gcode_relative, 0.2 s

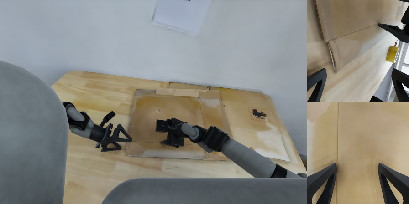R 416 9 32, 27 60 -75, 96 -8 28, 59. L 362 172 57, -7 -82 -57, -6 -56 82, 90. Base. Camera 66 62 611, 69 -1 -72, 0 -100 1

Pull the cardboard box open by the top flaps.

T1 G91 G1 X2.3 Y-0.9 Z-1.9 A-0.2 B-0.7 C-0.3 S59.9
T2 G91 G1 X-0.2 Y0.6 Z-0.2 A0.0 B0.0 C0.0 S89.9
